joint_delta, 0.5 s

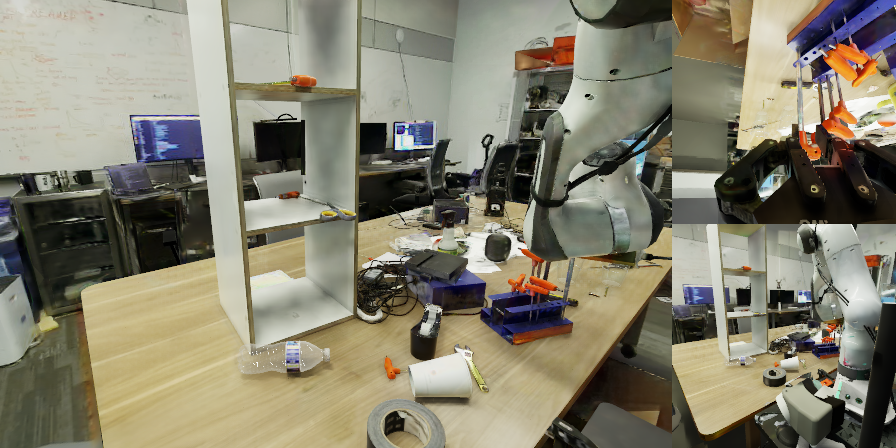R joints 29 23 -70 -152 17 200 19, 361 -446 255, 23 -68 -70, 94 35 -3, 21. Camera 86 453 536, 78 -56 -28, -59 -81 0

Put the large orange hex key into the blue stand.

R134561766609304567605501
